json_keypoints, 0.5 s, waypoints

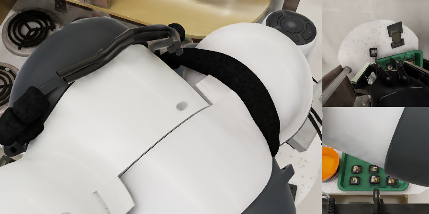R 611 -211 61, 1 0 -100, -98 20 -1, 50. Camera 153 -209 954, 44 18 -88, 38 -93 0
{"arm": {"points": [610.2, -211.1, 181.0, 645.6, -218.0, 61.3, 576.7, -204.1, 60.7]}}

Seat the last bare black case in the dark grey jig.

{"arm": {"points": [645.7, -236.3, 161.0, 680.6, -236.2, 40.8, 609.7, -236.0, 41.2]}}
